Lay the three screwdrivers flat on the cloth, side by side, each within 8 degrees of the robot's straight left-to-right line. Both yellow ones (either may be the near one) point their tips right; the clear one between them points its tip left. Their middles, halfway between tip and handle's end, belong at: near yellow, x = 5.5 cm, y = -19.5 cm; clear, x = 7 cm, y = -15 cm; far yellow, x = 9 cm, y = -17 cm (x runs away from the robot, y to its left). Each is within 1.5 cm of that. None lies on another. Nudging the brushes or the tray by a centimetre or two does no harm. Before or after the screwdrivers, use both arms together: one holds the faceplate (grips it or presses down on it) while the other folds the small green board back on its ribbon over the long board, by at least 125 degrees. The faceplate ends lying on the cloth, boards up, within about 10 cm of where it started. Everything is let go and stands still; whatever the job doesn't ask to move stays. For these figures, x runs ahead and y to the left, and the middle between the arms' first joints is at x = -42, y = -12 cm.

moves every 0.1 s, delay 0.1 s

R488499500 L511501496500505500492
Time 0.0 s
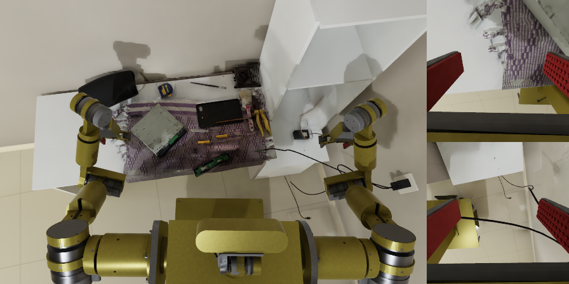C572 R624786337503600496600497495084e631755294 L404785341500600497600500499085e393755298

R479501497 L519501493500510500493
R459500497499501500492 L537503488501517500480
R444500497499501500492 L551505483501523500486
R438499498499501500489e464497508 L556505481500526499476e515505500
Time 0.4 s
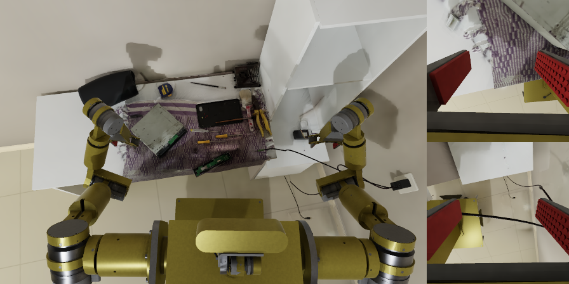C572 R610785337502600496600498495079e623755296 L416786337500600498598500481066e398757298

R437499497e466494508 L557505481500527499488e513502502
R439499497499500499492 L556505481501526500477
R436498498499500499494 L558505480501526500486
R436498498499501500492 L558506480501527500476
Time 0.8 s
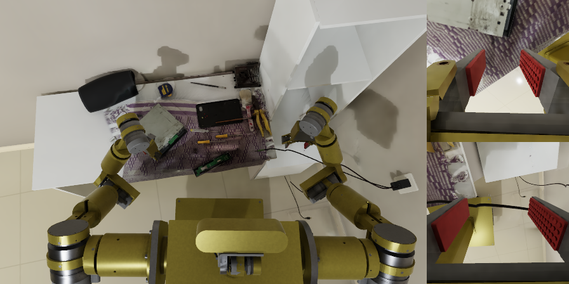C572 R582784337502600496600498495067e607753300 L442788328500600499583499444034e407759298

R438500497499502500500e474486508 L557506481501527500488
R439505494498513502495e478490503 L553508481501524501483e515490511
R442510493497523504500 L550509482501522501493e515488512
R439516489495532507500 L537516486501515501491
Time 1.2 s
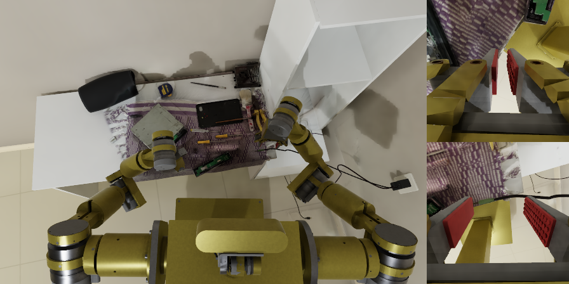C572 R554784337498600495598501482059e593748302 L468792318501600499556499417006e418758299

R439519486493538508500 L527523487500507501500
R441520485490538507500e499502499 L515519492500503501500
R443521487488538506500e503501501 L506514495
R453524490489533504500 L501507498e505508490
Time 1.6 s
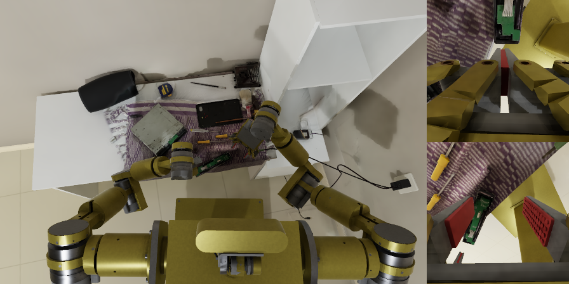C572 R526791333481598489572507431058e585749299 L479799313500600500547500412000e422758298

R462525491490526503500 L498502500e506507491
R479522493494515502500e507505499
R496519496498505500500 L497500502
R502512499 L497500502
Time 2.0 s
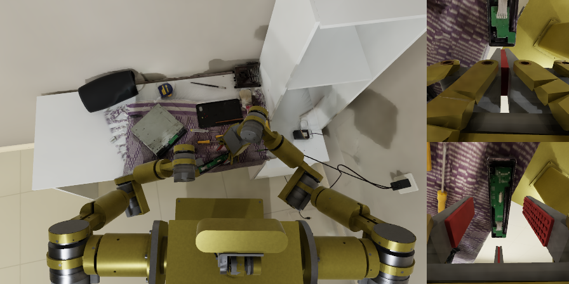C572 R511798330471595486548502412058e586750298 L480800312501600500547500411000e424760296

R502506499e504500502 L497501502
R503503499e503499503 L498501501
R504504500
R503503500
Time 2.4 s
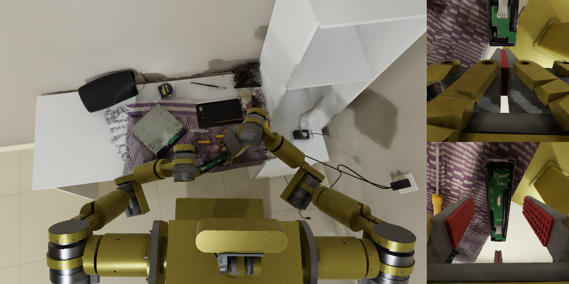C572 R511800330471595486547501412058e588750298 L479800312501600500546500411000e424760296

R503503499
R502502499
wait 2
R501506500
R502511501
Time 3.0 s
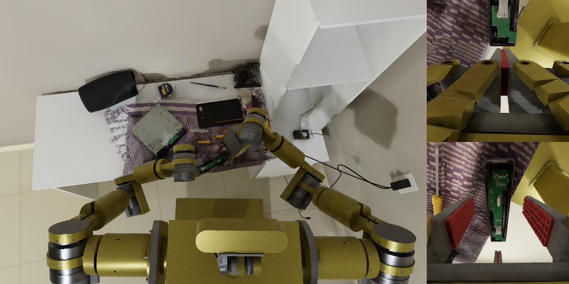C572 R512801330472595486547501412058e588751299 L479800313500600500546500411000e424760296

R502515501500500500494e515498507
R502518500500500500494e518498509
R505516500500499499486
R502510501500500499491 Le505504495
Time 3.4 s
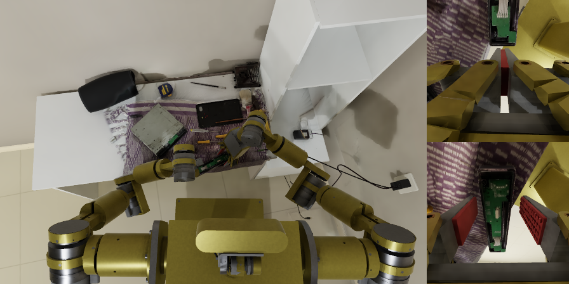C572 R512807330472595485547500412050e593751300 L479800313500600500546500411000e424760296

R500505500500500500478 L500502501e504505494
R500501499500500500485e507495507 L502505500
R500500500500500500488e508493509 L501509502
R502500502500500499488 L501511503
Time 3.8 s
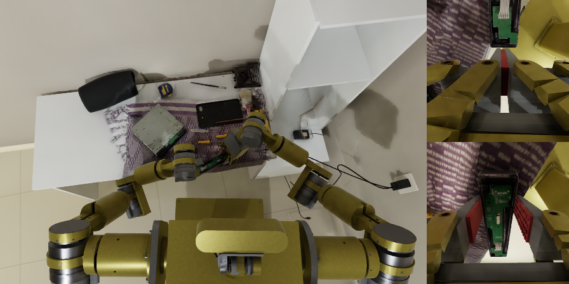C572 R512809330472595486547501412037e595751301 L479801313500600500547500411000e424761294

R501500500500500500488 L500510502
L500509501e503507490
L500505501e506507490
L502503500
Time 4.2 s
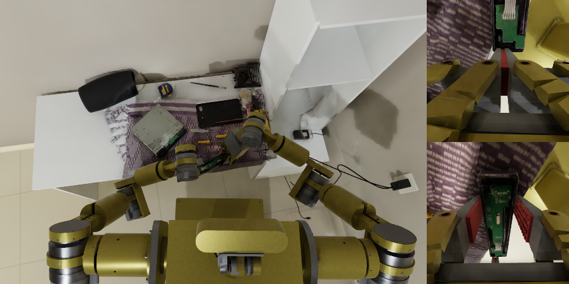C572 R512809330472595486547501412037e596750302 L480806314500600501546501411000e423763293

Re504495505 L503501502
Re504495505 L505500503
L505500503
L500500500
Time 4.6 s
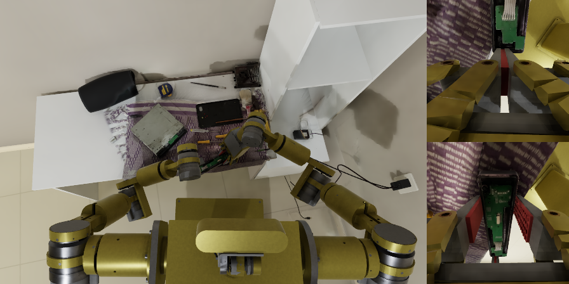C572 R513809330472595486547501412037e597749303 L480806315500600500547501412000e425763292

L500500500
L498505499
L496502498
hold
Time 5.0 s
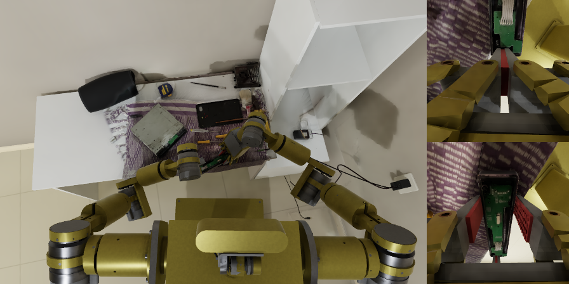C572 R513809330472595486547501412037e597749303 L481806315500600500547500412000e425762293

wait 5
L501500501
L503500501
L504500501
L503500502
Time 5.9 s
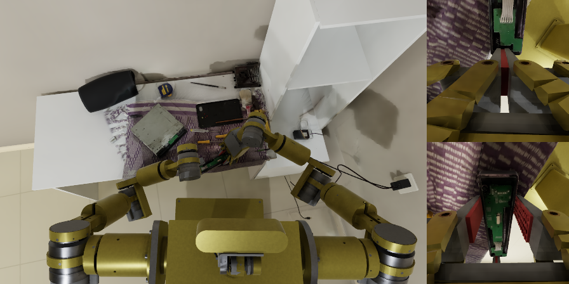C572 R513809330472595486547501412037e597749303 L481806314500600500547500412000e425763292

L502500501e505502496
Le504503496
hold
hold
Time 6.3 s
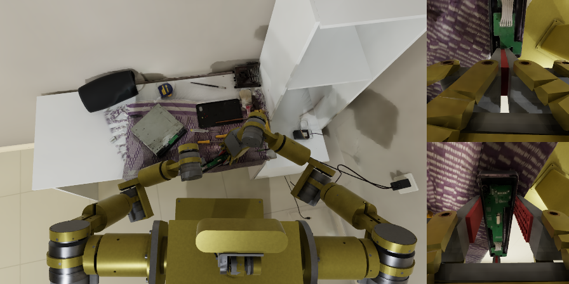C572 R513809330472595486547501412037e597749303 L481806315500600501546501411000e427763292

hold
L500498501
L500496500
L501493500
L502490501
L504489502
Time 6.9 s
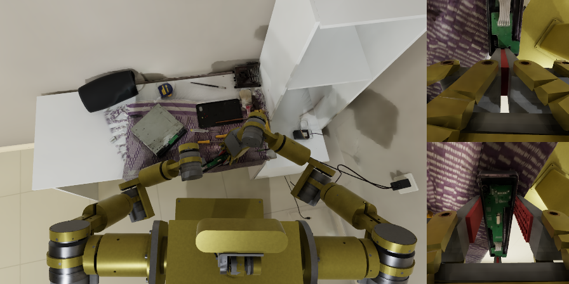C572 R513809330472595486547501412037e597749303 L482804314499600500546500411000e428762292

L507488503
L511489506
L515490509
L518495510
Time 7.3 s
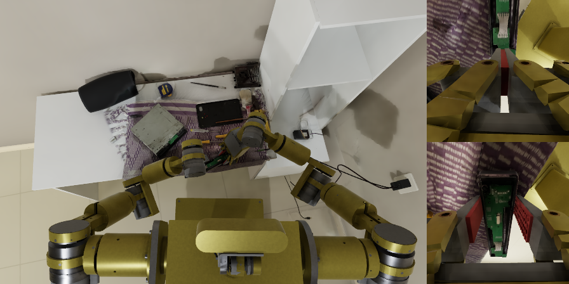C572 R513809330472595486547501412037e597749303 L486799317499600500546500411000e433759295

L520499510
L517504509e504490509
L515508508e500492508
L509508506
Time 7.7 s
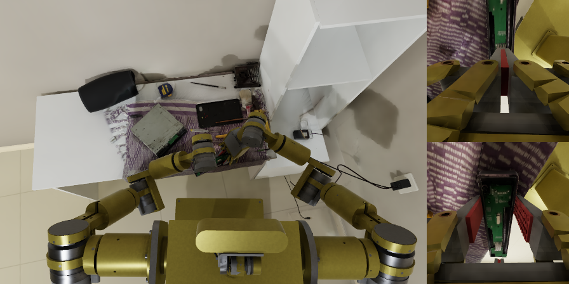C572 R513809330472595486547501412037e597749303 L494800320500600500546500411000e436755297

L506506504
L496494498
L487483493
L486482492
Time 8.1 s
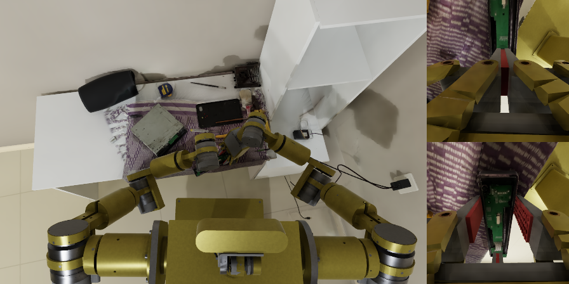C572 R513809330472595486547501412037e597749303 L494800320500600500546500411000e436754298

L487484493
L494491497e494498505
L499498500e494497505
L499500501
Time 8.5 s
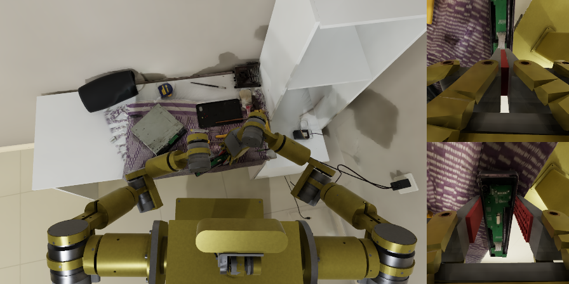C572 R513809330472595486547501412037e597749303 L489794318500600500546500411000e435754299

hold
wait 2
L490505494
L479510489
L478515489
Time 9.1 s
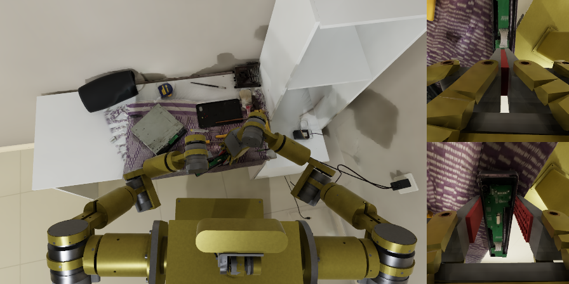C572 R513809330472595486547501412037e597749303 L487795317500600501546500411000e432755299

L481518490
L489518494
L497517498
L499513500
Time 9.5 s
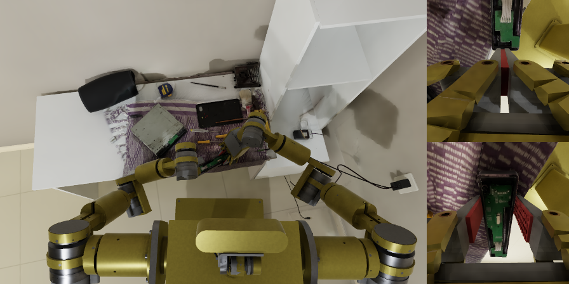C572 R513809330472595486547501412037e597749303 L480802314500600501547500412000e425760295

L500510500
L503505501e506506491
L504502502e510505491
L505500501
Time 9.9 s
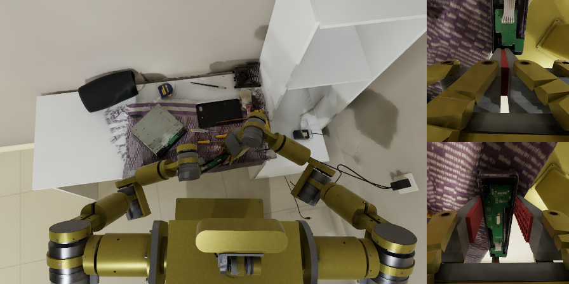C572 R513809330472595486547501412037e597749303 L481806315500600501546501411000e424762293

L504500502
L503498501
L501495500
L501493501
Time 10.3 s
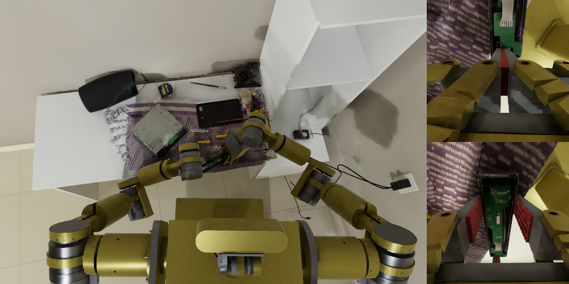C572 R513809330472595486547501412037e597749303 L482806315499600500547501412000e426762293

L501492501e507500498
L501495501e505501497
L502499500
hold
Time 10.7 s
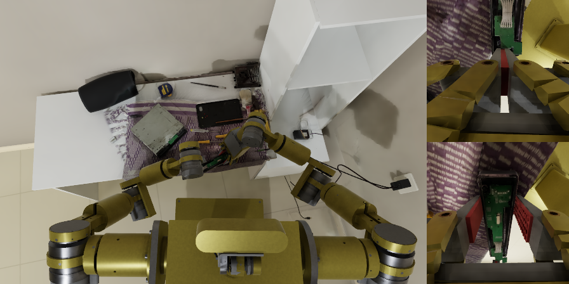C572 R513809331472595486547501412037e597749303 L482803315499600500546501411000e429762293

hold
L501498500
L502497500
L505493502
L507489503
L512490506
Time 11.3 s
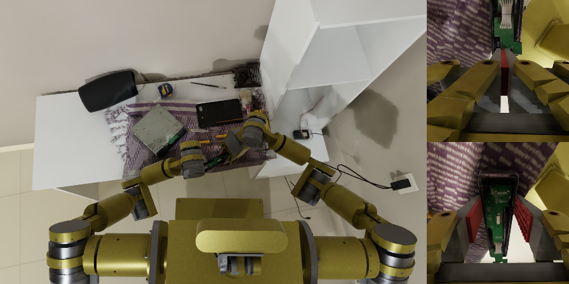C572 R513809331472595486547501412037e597749303 L483801315498600500546501411000e430761293

L516491508
L500500500500500500500
L500500500
L505501501
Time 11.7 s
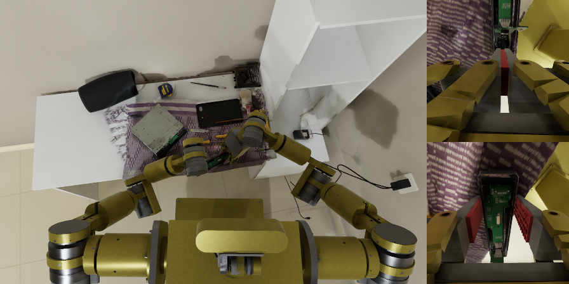C572 R513809331472595486546501411037e597749303 L485799317499600500546501411000e433758295

L503499501
hold
hold
hold
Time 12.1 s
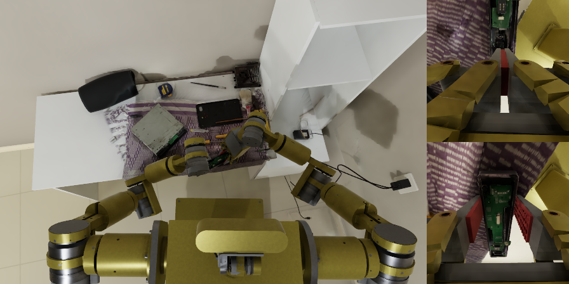C572 R513809331472595486546501411037e597749303 L486799317499600500546500411000e434758294

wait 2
L510500506
L519500512
L520504512
L519508511
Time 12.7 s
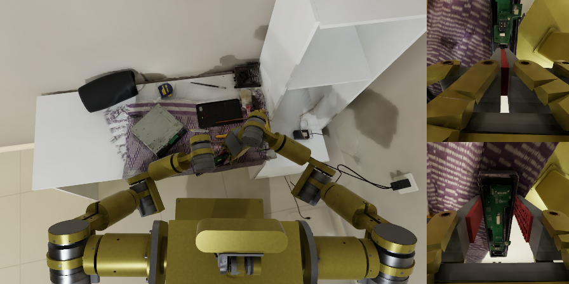C572 R513809331472595486546501411037e597749303 L491800320499600500546501411000e436756296

L512507507e500492508
L506505503e496494508
L498494501
L494483498
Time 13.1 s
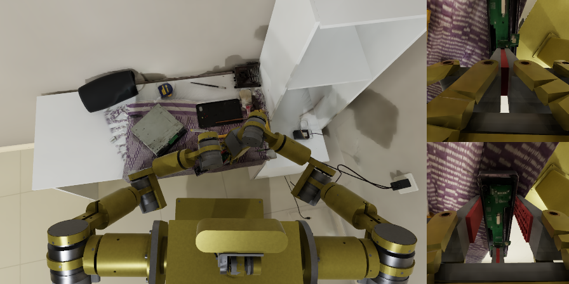C572 R513809331472595486546501411037e597749303 L496801322499600500546500411000e437753299

R501498501500505500490 L485478502500505499514
R500496500500509499490 L476476507500510498507
R499498499500516500490 L461478514500517499512e465490520
R500499499500523500490 L450480517500522499505e453488522
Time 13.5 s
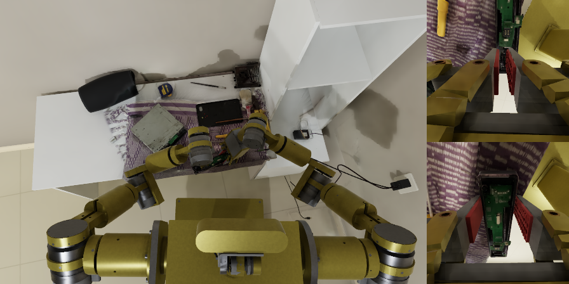C572 R512808331471595489536500407037e597750302 L488792323500600499535499406008e432751302

R500501498500515500490 L445484519501522500512
R499504499500507501490 L444487519501522500510
R500503500499504500519 L456492515501517500511
R501502499500501500519 L467496512500512500506
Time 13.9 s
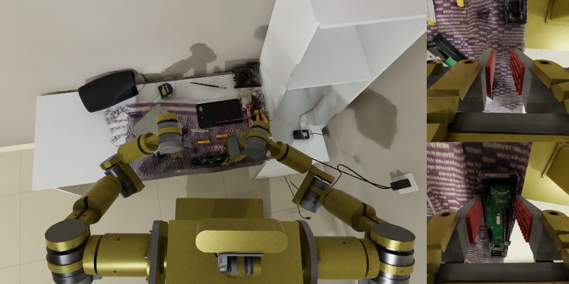C572 R513809330469595495517500401037e598755298 L466786331501600500502500400019e414747309

R500501500500500500516 L483498506500506500500
R500500500500500500505 L495499502
hold
hold
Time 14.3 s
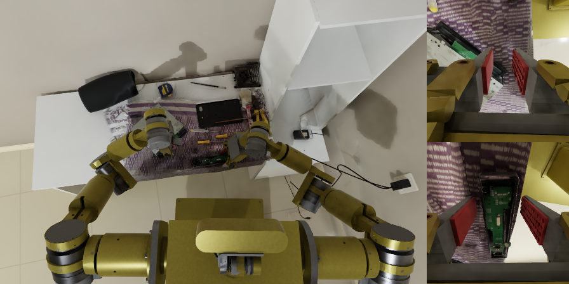C572 R513809330469595495517500401053e598755298 L459785333501600500493500400022e407745310

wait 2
R502494500
R504487501
R507481510500500497496
R511477518501501495500
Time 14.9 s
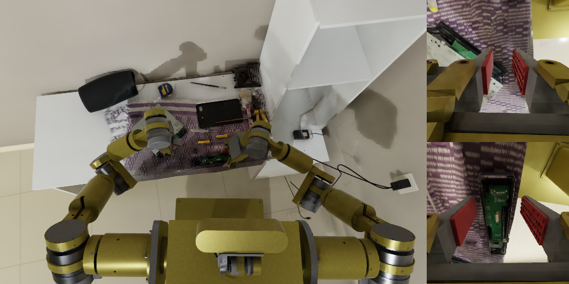C572 R515806331470595495517500401053e597753299 L459785333501600500494500400022e407745310

R514482538502503488483
R515490555503504482486
R512495553503504484482
R511501546503503486492
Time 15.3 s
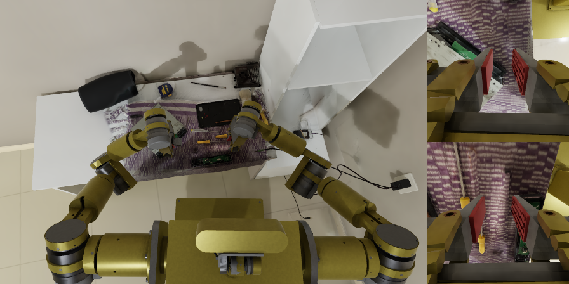C572 R521801347489599497512499401032e590738308 L459785333501600500494500400022e407745310

R507507527502502491493
R504510509501501497500
R502507502
hold
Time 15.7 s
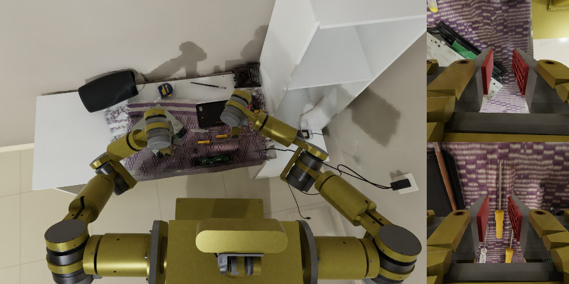C572 R523802358499600501510501400023e583726312 L459785333501600500494500400022e407745310

hold
hold
R501506499500501500492
R501513498500501500492
R501516499499501499495
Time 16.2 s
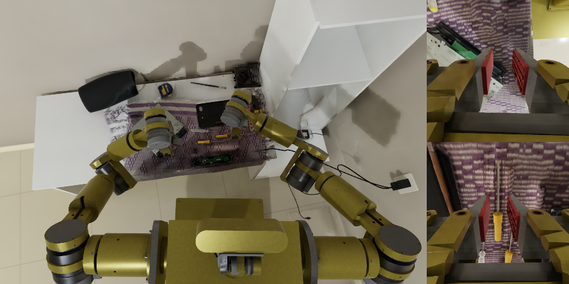C572 R523805357499600500509500400017e583727312 L459785333501600500494500400022e407745310

R501516500
R501510500500500500487
R500505499500500500487
R500502500500500500494
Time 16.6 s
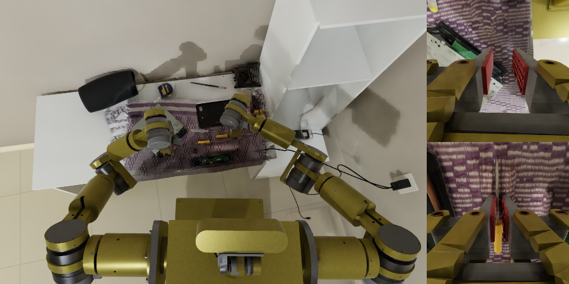C572 R524810357500600500508500400004e583729311 L459785333501600500494500400022e407745310

hold
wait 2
R500493501500500500507
R501486503
R509486516500504500500
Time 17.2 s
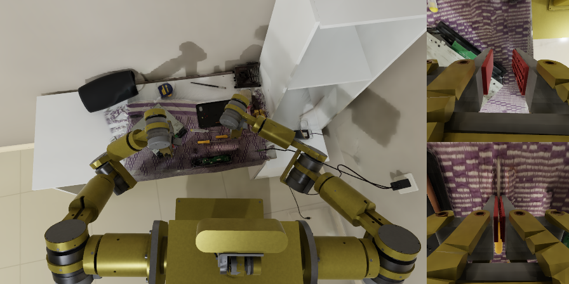C572 R524809357500600500508500400002e583728311 L459785333501600500494500400022e407745310

R516488527500508500500
R514496523501507500500
R509503516501504500500
R504502508
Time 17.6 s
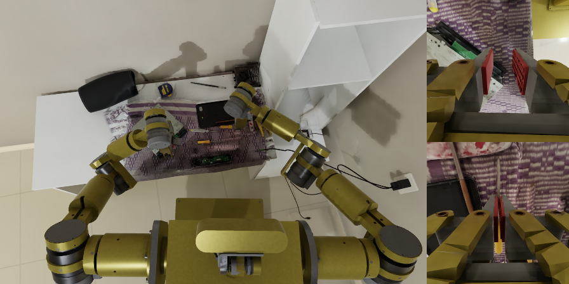C572 R529805366500600501500501400002e584723314 L459785333501600500494500400022e407745310

R501500502
hold
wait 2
R498501500500500500490
R496502500
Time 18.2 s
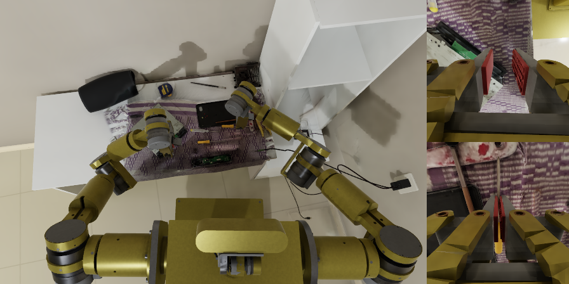C572 R530807367500600500499500400002e584722314 L459785333501600500494500400022e407745310

R498505500
R500508500
R500506499500500500514
R500503499500500500511
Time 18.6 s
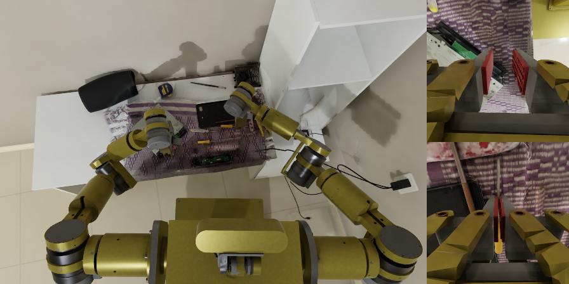C572 R529808368500600501499501400002e583721314 L459785333501600500494500400022e407745310

R501502500499500500509
hold
hold
hold
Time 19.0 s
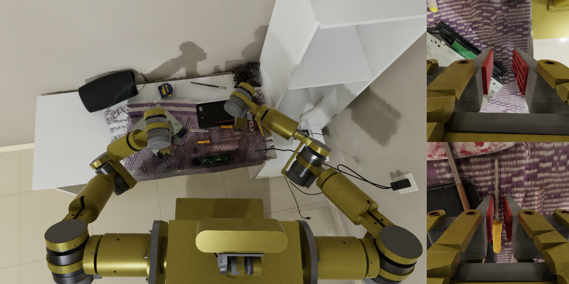C572 R529810367500600499499499400011e583721314 L459785333501600500494500400022e407745310

hold
R499494500
R499488500
R490483495500500502500
R480481490500499505500
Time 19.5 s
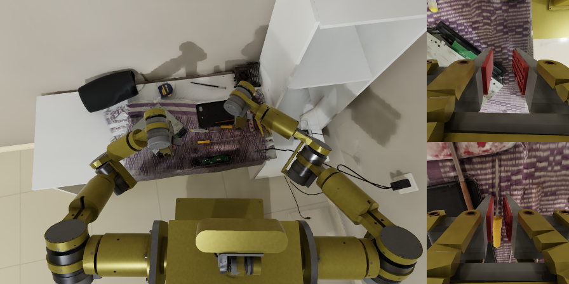C572 R528806367499600500499500400011e583720314 L459785333501600500494500400022e407745310

R466486482500498509508e501512496
R454491476500497511508
R450494473499497512512
R448493472499497512508
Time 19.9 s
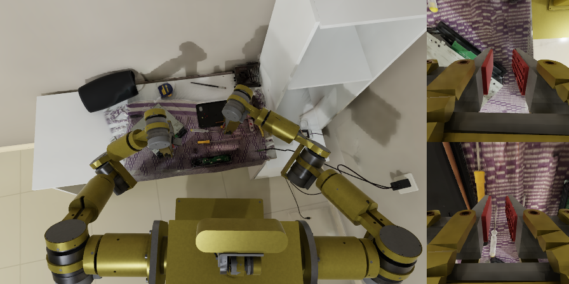C572 R512800360486599500502501400018e583724313 L459785333501600500494500400022e407745310

R459500477500497509508
R471507483500498507505
R484510490500499504500
R495511497
